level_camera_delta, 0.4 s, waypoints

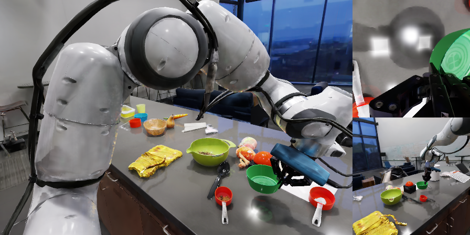R 320 441 540, -22 94 25, -65 -33 69, 3. Camera 537, -2 32 95, 100 6 0

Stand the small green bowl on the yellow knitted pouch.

R386463579498514501497
